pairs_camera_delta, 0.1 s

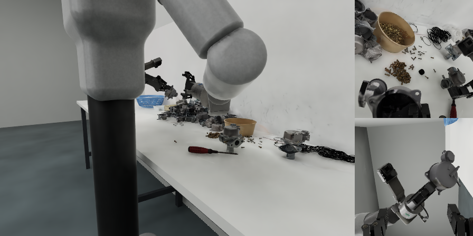R 28 -138 896, -35 -29 89, -8 96 28, 72. L -37 -136 998, 89 41 -18, 5 -49 -87, 5. Camera 259, 0 -98 -19

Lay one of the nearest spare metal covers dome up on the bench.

R: position x=-8 y=-3 z=+8 rotation rx=+1.1 ry=-0.6 rz=+3.5 grip=+1 | L: position x=+4 y=-12 z=-25 rotation rx=-3.6 ry=+5.0 rz=-7.6 grip=-5
